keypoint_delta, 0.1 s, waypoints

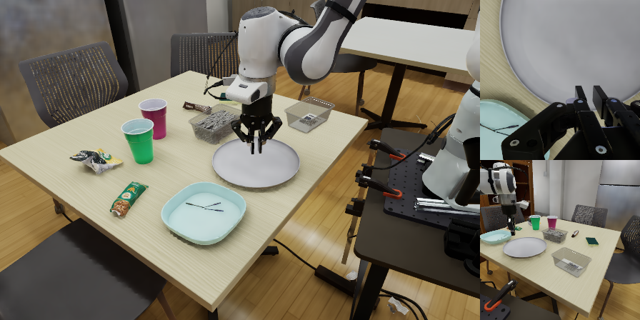R 41 483 739, 0 100 3, 99 -1 16, 16. Camera 583, 0 58 82, 100 1 0

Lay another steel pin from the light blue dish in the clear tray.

R460506449508499482490500504
